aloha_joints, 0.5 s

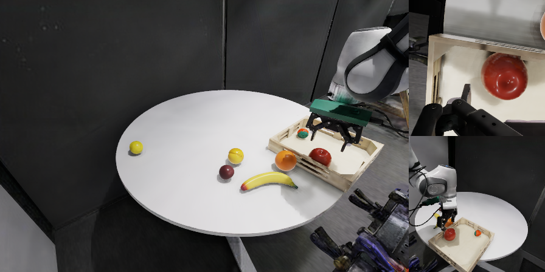R joints -30 8 16 -150 -4 157 69, 418 -98 106, -1 1 -100, 98 20 -1, 88. Camera 207 530 533, 68 -46 -57, -58 -81 -4
[-0.527, 0.131, 0.279, -2.623, -0.071, 2.737, 1.199, 1.00]

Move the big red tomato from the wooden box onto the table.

[-0.529, 0.136, 0.275, -2.614, -0.093, 2.745, 1.226, 1.00]
